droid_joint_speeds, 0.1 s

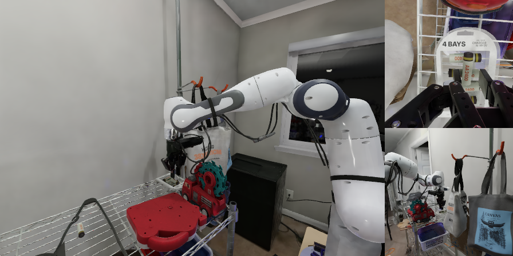R joints 5 13 17 -99 -4 111 23, 584 219 56, -1 0 -100, -2 100 0, 28. Camera 59 636 385, 70 -70 -17, -71 -71 0

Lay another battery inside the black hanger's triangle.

[0.01, -0.01, -0.02, -0.01, 0.01, 0.00, -0.01, 0.69]
